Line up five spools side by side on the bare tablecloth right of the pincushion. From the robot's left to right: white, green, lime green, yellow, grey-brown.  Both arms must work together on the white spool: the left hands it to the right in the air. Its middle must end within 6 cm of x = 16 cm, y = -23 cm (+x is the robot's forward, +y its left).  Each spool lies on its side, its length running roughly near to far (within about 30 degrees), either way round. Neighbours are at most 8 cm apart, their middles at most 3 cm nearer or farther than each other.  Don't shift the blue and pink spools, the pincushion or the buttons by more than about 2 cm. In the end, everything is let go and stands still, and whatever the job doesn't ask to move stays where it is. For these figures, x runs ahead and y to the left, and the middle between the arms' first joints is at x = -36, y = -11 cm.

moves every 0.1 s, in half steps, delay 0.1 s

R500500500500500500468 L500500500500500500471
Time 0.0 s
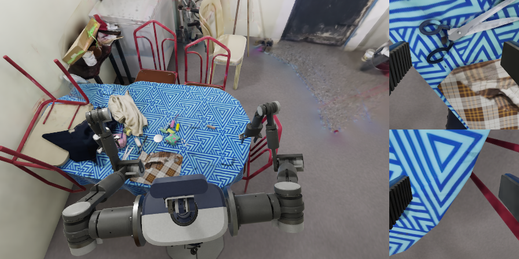C561 R576810392499600494600502507074e605777343 L366795375498600493567507574074e393771336

R500496506502500499468 L498498501500500500471
R500496506503500501477 L498498501500500500479
hold
R501498502500502500505
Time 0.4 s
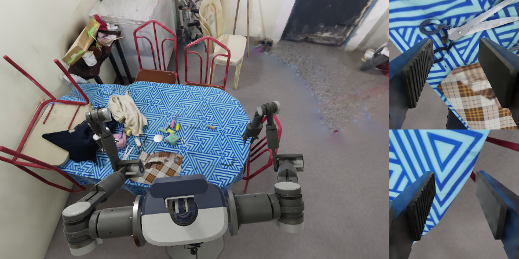C561 R575810392499600494600502507037e605777343 L366795375498600492567507574041e393771336

hold
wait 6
L503506522503504501500e498498501
L514524573506514505500e495496506
L537548620506526505500e493490511
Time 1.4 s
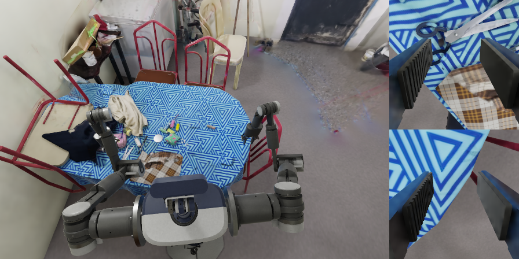C561 R576810392499600493600502507041e605777343 L367796379497600494569506572043e393770337

L564572639506532500500e490486514
L581586626505528494500e489488512
L581582592502520493500e489488512
L553556549499512496500e494492508
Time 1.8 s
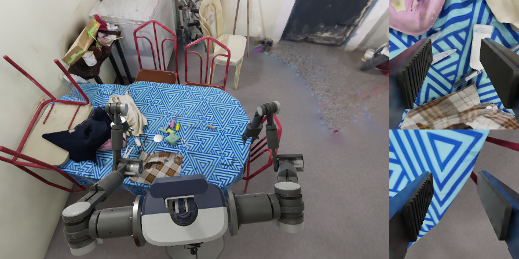C561 R576810392499600493600502507041e605777343 L382812407499600500582501557043e391768339

L519522515e497496505
L503504501
hold
hold
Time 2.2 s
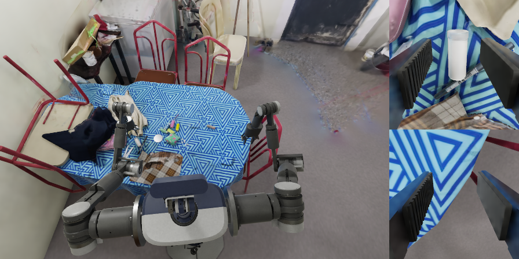C561 R576810392499600493600502507041e605777343 L386816411500600500584500554043e391768339

hold
L503512497
L506522494
L510528491499502498500
L510528491e475518487
L506518494e468512491
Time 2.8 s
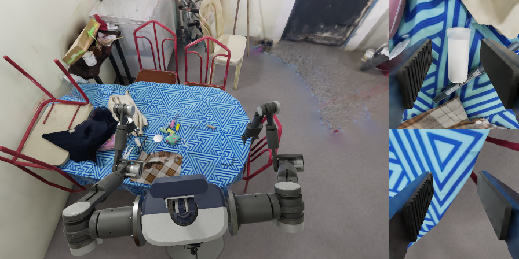C561 R576810392499600493600502507041e605777343 L388820410501600500585500553043e390770338

L492520496499502503496
L497526499
L499530498
L499526498e474510491
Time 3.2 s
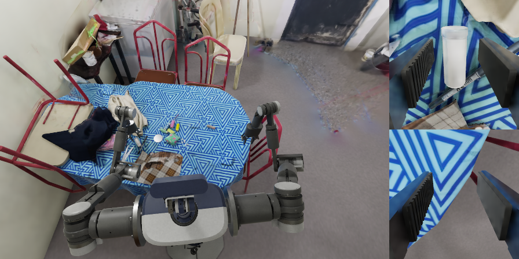C561 R576810392499600493600502507041e605777343 L388824410501600500585500553040e387772336

L499520498500500500495e470508492
L491518499501500502495
L497514499501500502494
L499510498500500500495
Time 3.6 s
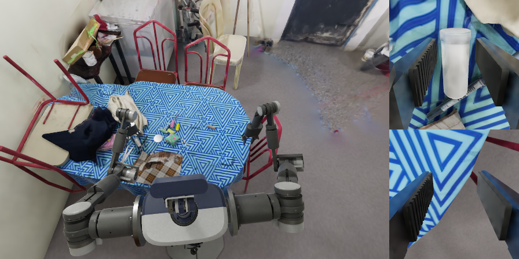C561 R576810392499600493600502507041e605777343 L388829409500600500585500552035e383773335

L499506498500500500495e485500498
L499502498500500500494e485500500
L496502499498500501494
L500502500500500500494
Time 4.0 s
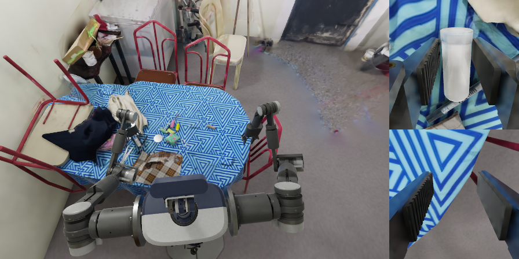C561 R576810392499600493600502507041e605777343 L388830409500600500585500553028e382774335

L500500500500500500494
L499500498500500500495
L500500500500500500495
L503474501500500500507
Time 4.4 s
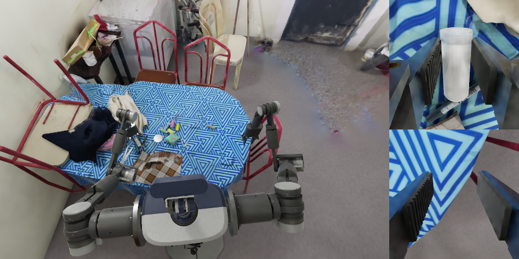C561 R576810392499600493600502507041e605777343 L388830409500600500585500552026e381773335

L502448499
L518424505505506490500
L535412506508510479500
L546410507509512476500e486478517
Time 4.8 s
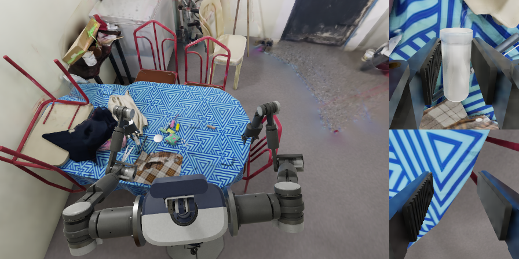C561 R576810392499600493600502507041e605777343 L390819408505600500586496550026e381771337

L550416507509512476500e488478516
L542430506509510481500
L535440506507508483500
L518470503503504491500
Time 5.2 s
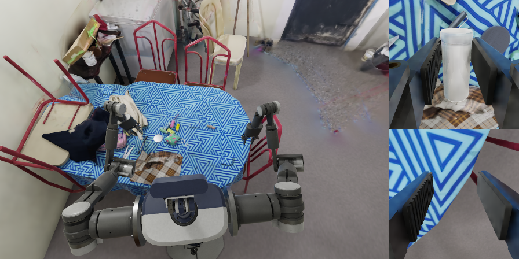C561 R576810392499600493600502507041e605777343 L400803409521598505588479543026e380767340

L505490503e492498500
hold
hold
hold
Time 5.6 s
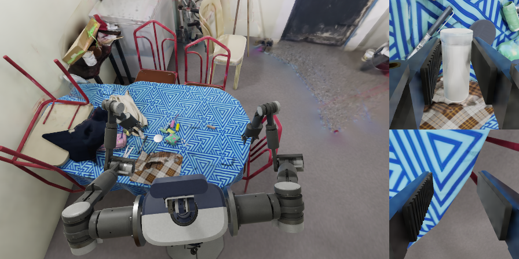C561 R576810392499600493600502507041e605777343 L403800410525597505588475541026e381766341

hold
L528508502502506493500e507508496
L602528510507520475500e529522485
L679540511513534454500e554536473
L731534502516538438500e572544463
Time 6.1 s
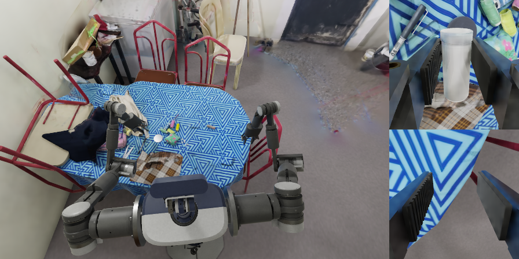C561 R576810392499600493600502507041e605777343 L411802412533594508588467534026e382767340

L737516495517530434500e577544457
L694496492514518443500e565534461
L627492490507510462500e546522473
L550498493502504485500e519508488
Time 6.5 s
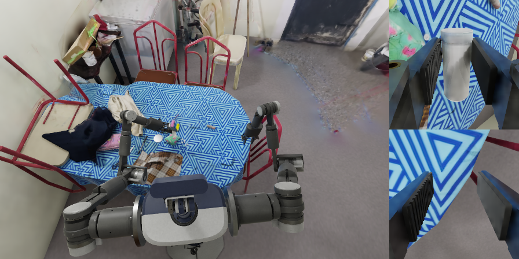C561 R576810392499600493600502507041e605777343 L459804413573567507567426507026e397776332

L510500497
hold
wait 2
R473506508502498506500e487504500
R399516527503496524500e451514503
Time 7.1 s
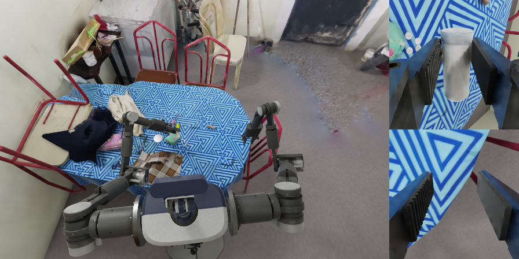C561 R576810392499600493600502507041e605777343 L463804412576564507564424506026e399776331

R302520545502494547500e404522507
R226506547501494565500e367522504
R175480538500496573500e344516496
R173448518496498575500e340506489
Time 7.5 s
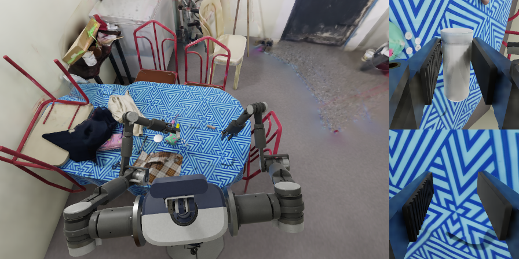C561 R531812402463593496592537510041e585780344 L463804412576564507564424506026e399776331

R195424503490500570500e350496484
R257422492488502556500e380488483
R355446486492502534500e427490487
R441474491496500514500e469496493
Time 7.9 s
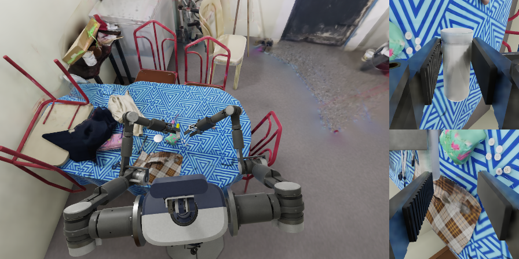C561 R476799404426567493567574506041e558780341 L463804412576564507564424506026e399776331

R489496497
hold
hold
hold
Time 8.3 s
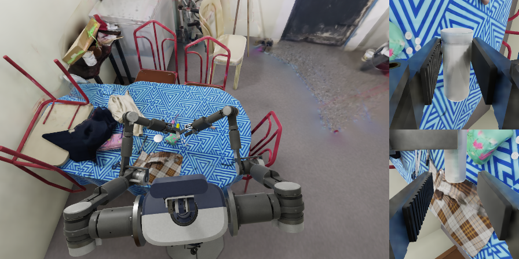C561 R471797403424564492564577505041e555779341 L463804412576564507564424506026e399776331

L515488502
L530476501
L536470501e485494511
L536468501e473494513
L517482501
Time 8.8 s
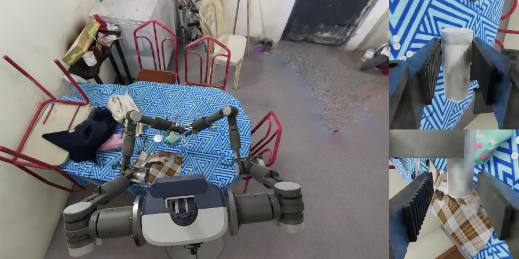C561 R471797403424564492564577505041e555779341 L470800412577564506563423507026e399775332

L513488502
L507494502e479498507
Le476500505
L496502499
